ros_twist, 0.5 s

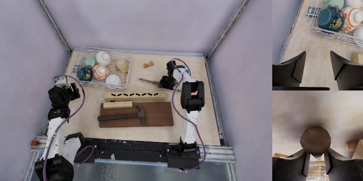R 458 -186 13, 7 13 -99, -95 30 -3, 31. L 298 383 177, 89 18 -43, 21 -98 3, 60. Camera -98 -30 987, 46 2 -89, 5 -100 0

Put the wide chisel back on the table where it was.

right_twist: {linear: {x: 0.001, y: 0.000, z: 0.000}, angular: {x: 0.00, y: 0.00, z: 0.00}}
right_gripper: {position: 0.000}
left_twist: {linear: {x: 0.000, y: 0.000, z: 0.000}, angular: {x: 0.00, y: 0.00, z: 0.00}}
left_gripper: {position: 0.061}
